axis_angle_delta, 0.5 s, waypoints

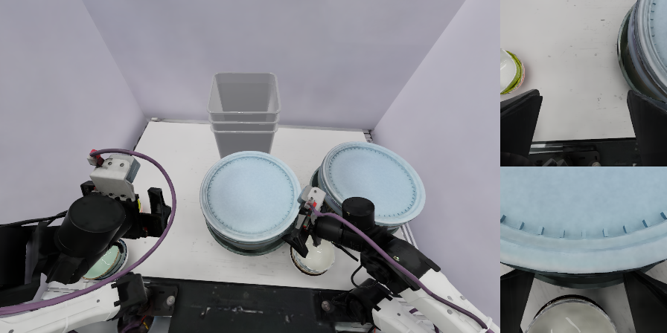R 186 -118 167, 45 76 -47, 85 -52 -2, 85. L 167 228 298, 84 -6 -53, -8 -100 0, 84. Camera -12 0 711, 58 1 -81, 3 -100 1

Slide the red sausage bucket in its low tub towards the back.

right position: 2.8 5.7 3.8; rotation: 0.62 -0.77 0.17 8.4; gripper: 8.5
left position: 0.1 0.1 0.0; rotation: -0.76 -0.57 -0.30 0.4; gripper: 8.5
